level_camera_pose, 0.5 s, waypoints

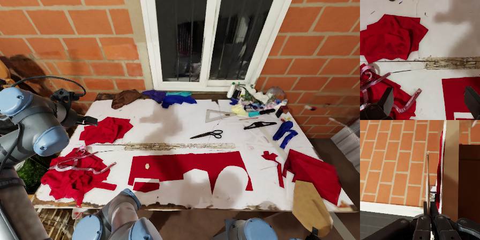R 660 917 84, 50 -15 85, 11 99 10, 3. L -435 505 442, -1 87 50, 100 1 -1, 87. Camera 939, -1 74 68, 100 1 0
R665729271550485585511599510003 L391626360499587550600501499087

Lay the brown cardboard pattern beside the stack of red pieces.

R667709292551497586505600501000
